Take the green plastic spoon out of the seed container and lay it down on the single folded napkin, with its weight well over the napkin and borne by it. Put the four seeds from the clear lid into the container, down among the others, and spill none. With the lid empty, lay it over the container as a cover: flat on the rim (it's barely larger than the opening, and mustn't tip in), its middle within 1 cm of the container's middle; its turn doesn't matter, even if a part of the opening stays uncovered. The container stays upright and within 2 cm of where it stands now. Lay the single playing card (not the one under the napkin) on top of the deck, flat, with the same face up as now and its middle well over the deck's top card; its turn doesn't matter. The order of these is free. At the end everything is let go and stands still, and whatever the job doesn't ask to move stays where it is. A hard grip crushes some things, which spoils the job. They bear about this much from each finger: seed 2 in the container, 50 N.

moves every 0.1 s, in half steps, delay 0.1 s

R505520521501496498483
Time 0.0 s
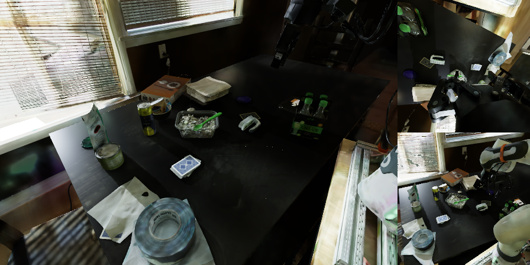C537 R554550388472596491450478416087e643449305

R511542542503492497483
R514558562503488497486
R515568577506482496500
R512572585506478494500
R509568588507476492500
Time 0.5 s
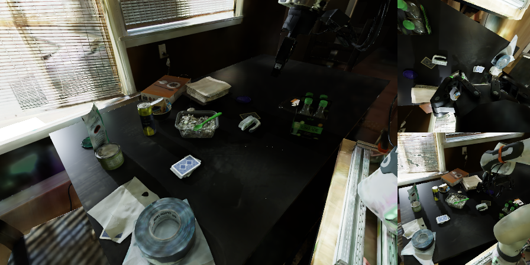C537 R558559395474596491456480413070e637446312

R507568589508476490500
R506568591508476490500
R504568591507476492500
R506568591507476492500
R507570594507476492500
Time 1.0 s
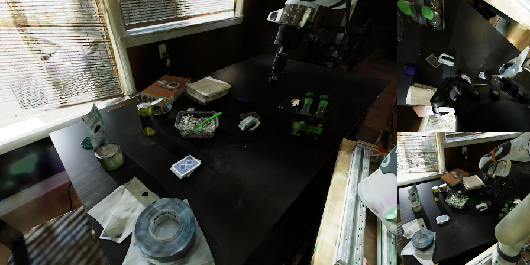C537 R561571407480598491468485406070e623444326

R508568592507476492500
R507570594509474493500
R507570594509474493500
R509570594510476491500
R509572594510476491500
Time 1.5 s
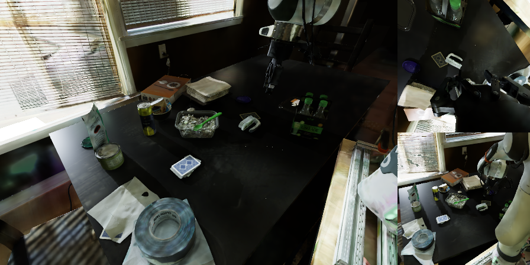C537 R563583420486599491482489402070e605446338

R511572595510476491500
R513572596510476491500
R515572596509476493500
R513574596509474493500
R511572595509476493500
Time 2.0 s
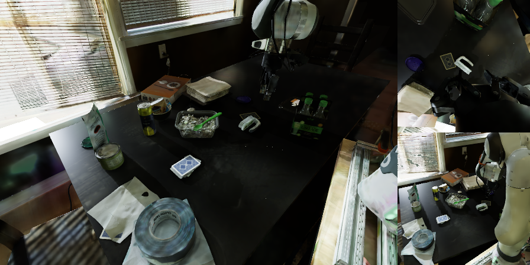C537 R567597434493600494498494400070e588455350

R509574594508476494500
R508576592508476494500
R508574592508476494500
R507578587508476494500
R503576582508478496500
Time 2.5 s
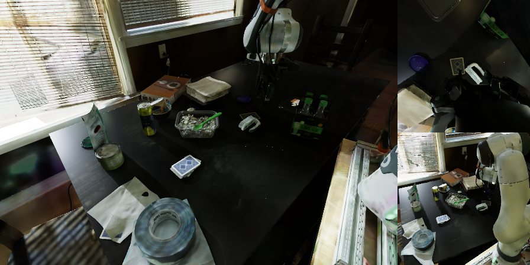C537 R570608446499600496511496401070e580465361

R501572575507480498500
R497550556506488500500
R495544545506494502500
R493538538505496504500
R491534533504498506500
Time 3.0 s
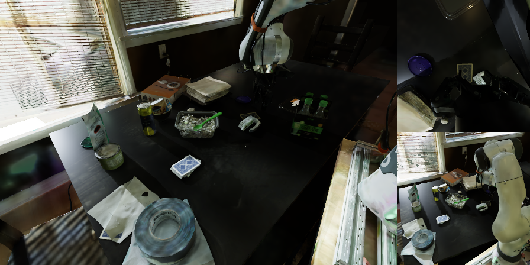C537 R572620453502600498519497402070e576474369

R493532532504498506500
R494526530504500506500
R493522525504500506500
R492520523504500506500
R491520520504498506500
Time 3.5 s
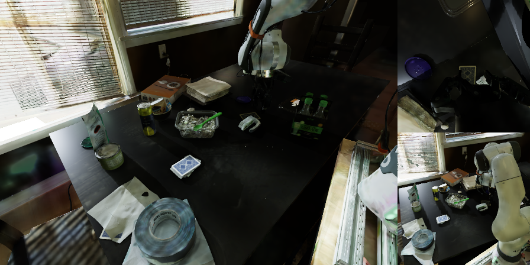C537 R572624455502600498519498402070e575478371

R491522518504498506500
R491520518505500504500
R491514518
R491508518
R491502518502500505500
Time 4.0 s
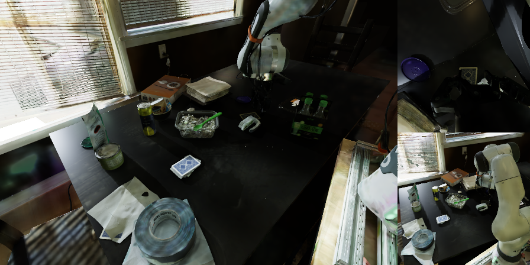C537 R572627455502600498520498402070e575480373

R491500518502500505500
R493500514
R497502509
R499502504
hold
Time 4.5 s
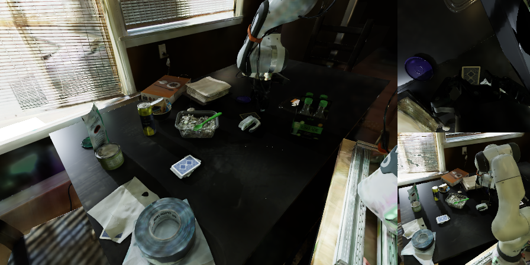C537 R571627457500600499520499402070e575480374

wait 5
R498508499
R498518499
R496528501
R495534502
R497530503
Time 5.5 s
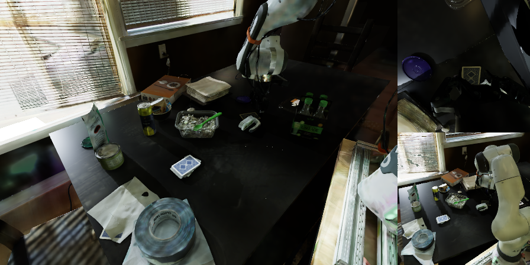C537 R570630457500600499520499402070e575482375

R499524504
R501516504
R501512504
R499510504
R499510504
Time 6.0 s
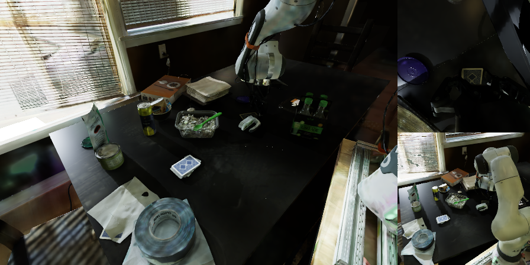C537 R570633457500600499520499402070e574484376

R499508502
R499506502
R499506502502500501494
R499506502500500500494
R500506500500500500495
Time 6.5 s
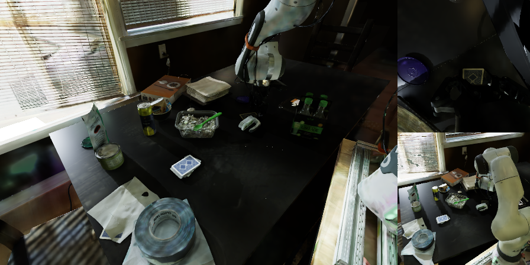C537 R570633457500600500520500402064e574485376

R500500500
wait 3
R500500500500500500493
R500500500500500500493
R500502500500500500495
hold
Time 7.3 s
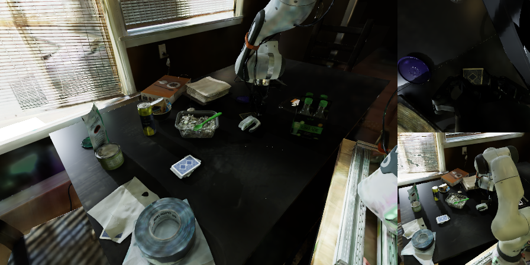C537 R569633458500600500520500402061e575485376

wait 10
R500498500
R501494504
R499484510
R497476516
R497460516
R500446513
R502452505
R505458498
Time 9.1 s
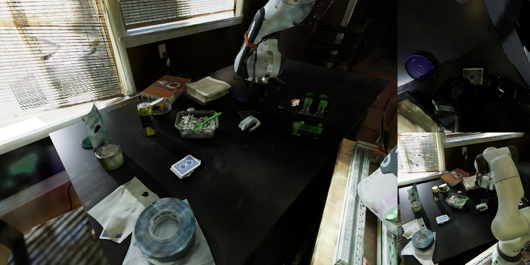C537 R568630461499600502520502402062e575484376

R507466492
R508472490495500496490
R508474488495500496490
R506476489
R501482490
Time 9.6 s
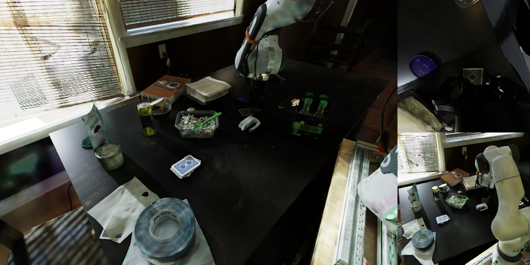C537 R569627461499600501520501402062e575483376

R500490489
R501498490
R503502492
R503504497
hold
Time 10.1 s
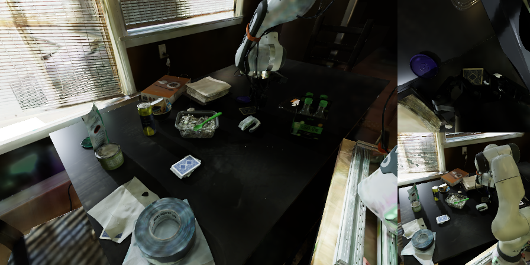C537 R569626460500600500520500402062e575481374

R501500503
R501500504
R501500504
R499500504
R499500504
R499500504
R499500504
R499500504
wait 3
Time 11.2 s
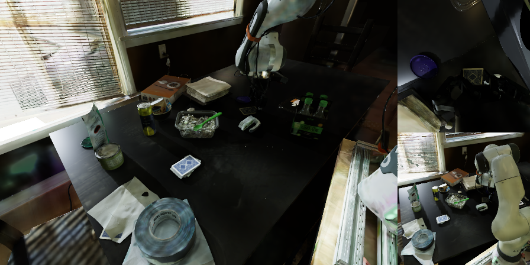C537 R569626460500600500520500402061e575480373

hold
R475474474
R452444449500496500490
R436434429500494500490
R433432419500494500490
R439440415497494501490
R466458435
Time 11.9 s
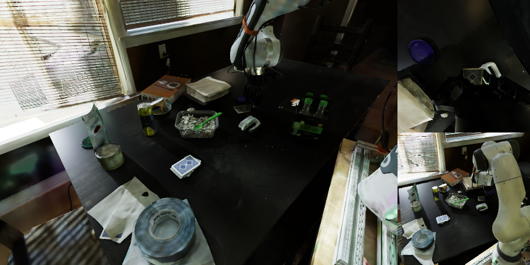C537 R557617451500600500524500403061e574474366

R471464439498496499490
R471468439501496498490
R460466433501496498490
R464472445
R459474441500496500490
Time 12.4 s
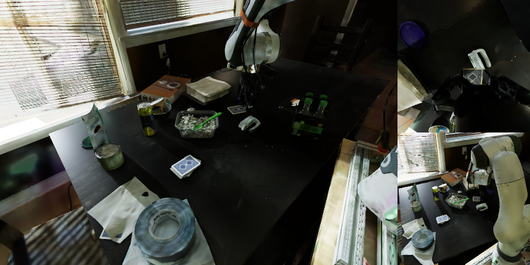C537 R549612439500600500528500404061e574467358

R459476441500496500490
R455476435501496498490
R464480447
R461484444502496501490
R457488442502496501490
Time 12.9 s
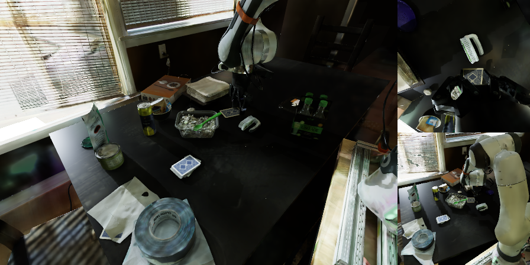C537 R538608428500600500532500405061e573463351

R452490437500494500490
R461492448
R454494445
R450496442502496501490
R442496435
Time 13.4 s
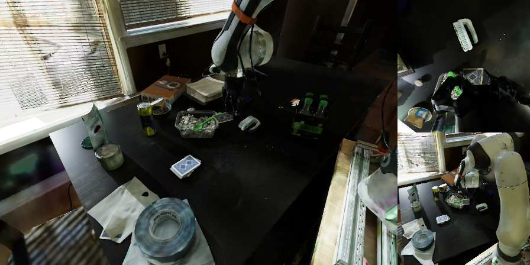C537 R530608418500600499535499406061e572461346

R455496446502496501490
R452500443500496500490
R452502443500496500490
R445504438500496500490
R456504451
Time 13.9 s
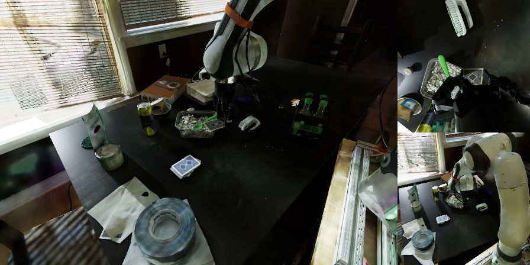C537 R519608405500600500539499408061e570460341

R453508447500496500490
R451514447500496500490
R445520440502494501490
R457518455
R455528454
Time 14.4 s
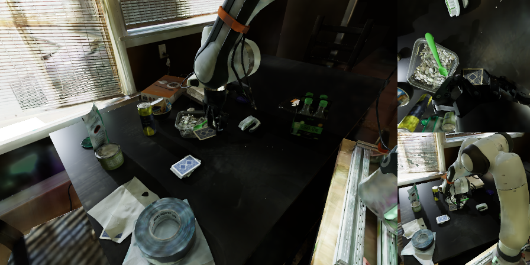C537 R510609394500600499543500410061e568461338

R453534454501496498490
R450540455
R441546451501496498490
R436548454503496499490
R444544465
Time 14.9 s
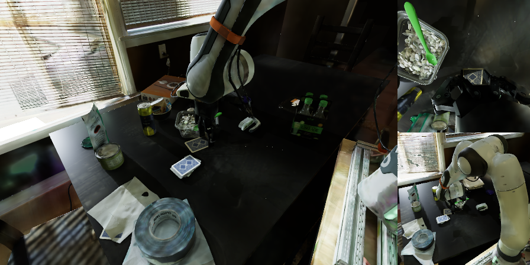C537 R503613383500600499546499411061e564463335

R448546473
R454546480
R457544485
R467536492
R472536496
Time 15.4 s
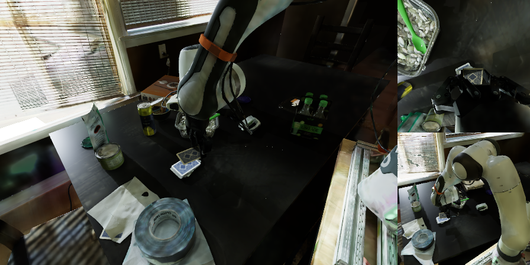C537 R496619377500600500547500412061e559467333

R475536500
R477538500
R477538500
R478534501
R480534503
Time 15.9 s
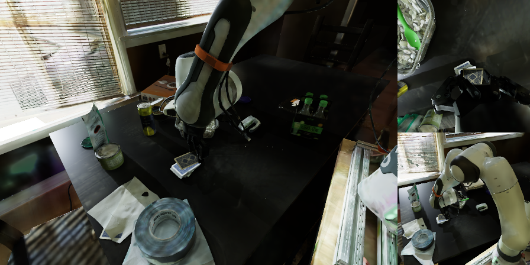C537 R495622375500600500547500412061e557469333

R483534505
R483534505
R485530505
R485526505
R485522507
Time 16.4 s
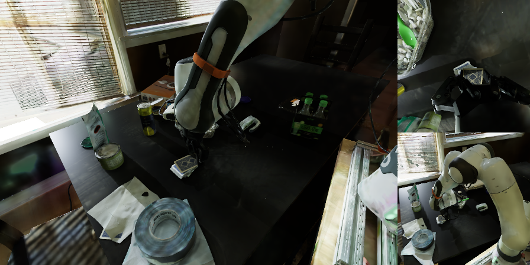C537 R495625375501600501548500412061e555471333

R485518507
R485518507
R487516506
R492514504
R495508502
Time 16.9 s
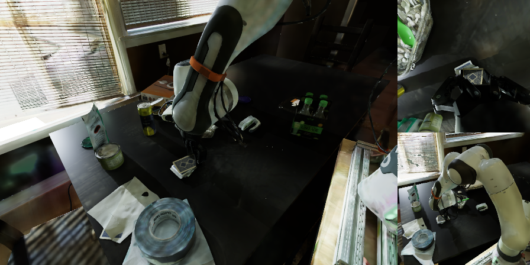C537 R493627376500600501546500411061e554473333

hold
hold
R501494498
R503496497
R503496497
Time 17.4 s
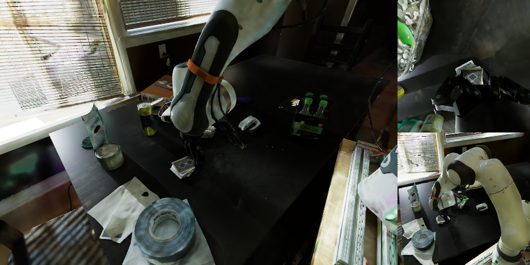C537 R492628376500600500546500411061e553474334

R503496497
R505496498
R505496498
R505496498
R505496498
R505496498
R505496498
R505496498
R505496498
R503496499
R503496499
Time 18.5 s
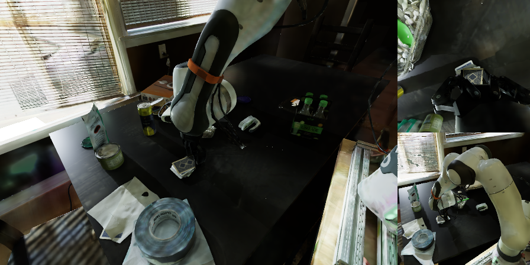C537 R492627376500600500546500411061e553474334

hold
hold
hold
hold
hold
R500502500500498500514
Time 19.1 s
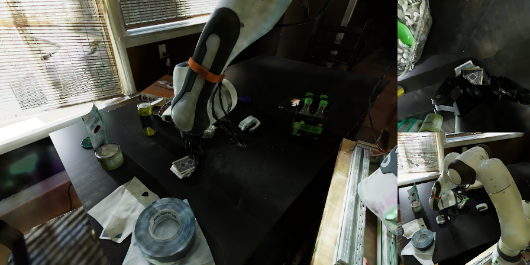C537 R493627376500600500546500411061e553473334

R500500500500498500513
R500500500500498500513
R499500502500500500505
hold
hold
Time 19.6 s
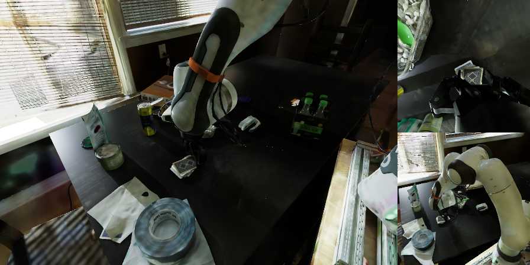C537 R493627376500600500546500411074e554472334

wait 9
R498484499
R498466499
R503438510
R512418521
R526420547499500496465
R537432568501500496465
R543448581501498496468
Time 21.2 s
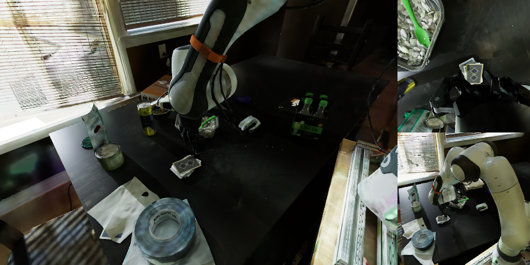C537 R492615381498600499546500411062e559468334

R539470563501498496477
R539476565502498494487
R535476568502498494500
R534472578502496494500
R525476566
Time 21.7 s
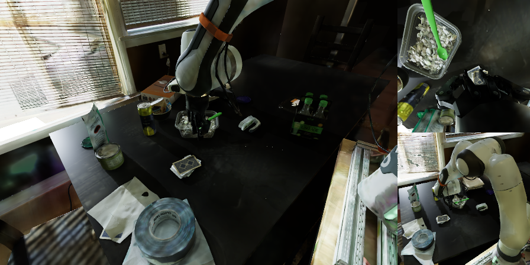C537 R498610394498600499545500411040e563465339

R525474573
R525474579
R526472588
R521478573
R522482576
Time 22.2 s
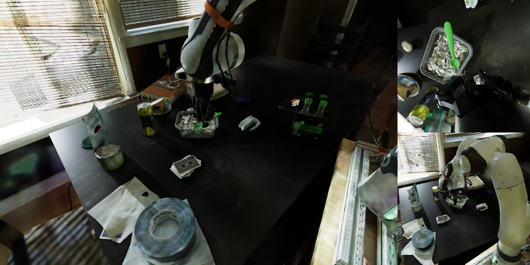C537 R503605408498600499545500411040e566464343

R523488578
R524492583
R518498568502498494500
R516508563502498494500
R512518555502496494500
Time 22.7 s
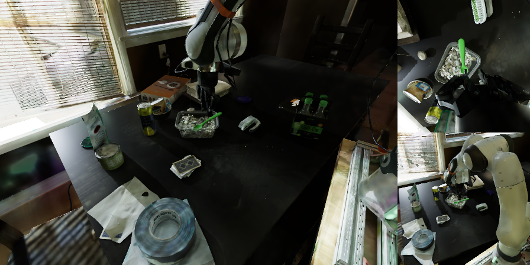C537 R507601420497600499545501411040e568465348

R509524552502496494500
R507524547500496494500
R504522542500498494500
R499526532500498494500
R496528524
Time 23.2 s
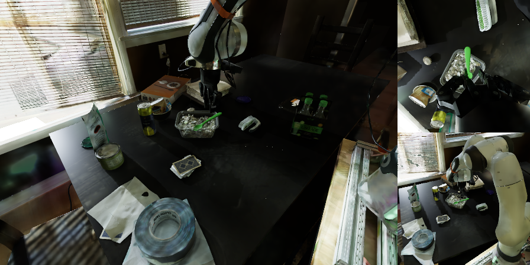C537 R510603426498600499545500411040e567467351

R495532520
R494534517
R494534517
R493528514
R491522514
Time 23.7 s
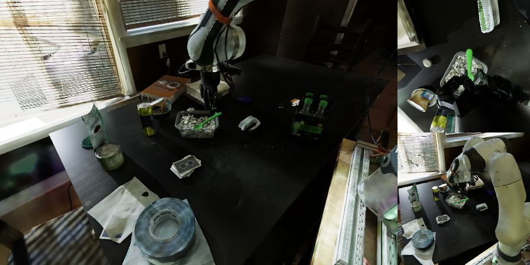C537 R510606427500600499546499411040e566468352

R492518512
R490514511
R490514509
R490514509
R493514508
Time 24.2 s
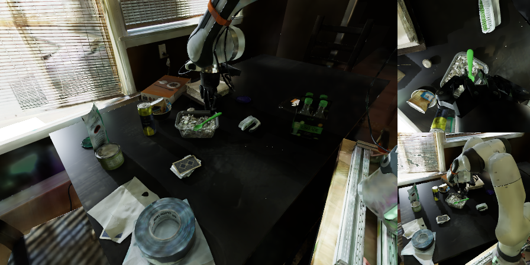C537 R510606428500600499546499411040e565469352

R495512507
R498508506
hold
hold
R501496498
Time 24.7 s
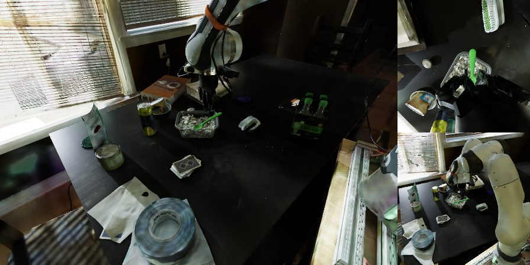C537 R509608429500600500546499411040e564471353

R501496498
R501496496
R501496496
R501496496
R501496496
R501496496
R501496496
R501496496
R501496496
R501496496
R501496496
R503498497
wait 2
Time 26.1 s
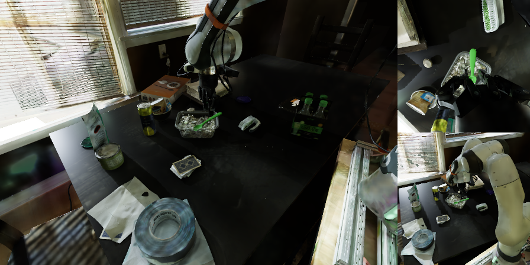C537 R509608429500600499546499411040e564471353

R503500497
R508510494500490500500
R511518493500480500500
R508526494502484501500
R506532500502490501500
R502536507504494501500
R498538512506496502500
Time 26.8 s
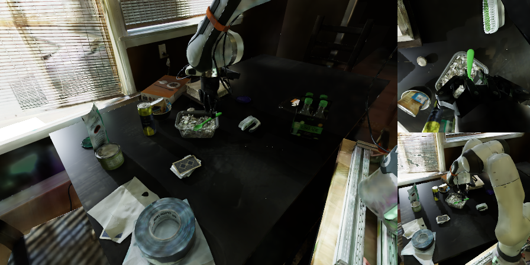C537 R511611426501600497553497415040e564471354

R497534516506498502500
R494536517506500502500
R494536517506500502500
R491532518506500502500
R491532518506500502500
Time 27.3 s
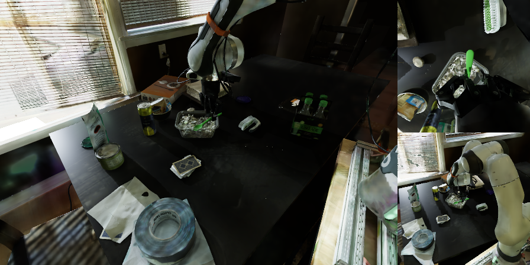C537 R511614426502600497553497415040e564473355

R491532520506500502500
R489530519505500504500
R489530519505500504500
R488524521505500504460
R488522521505500504460
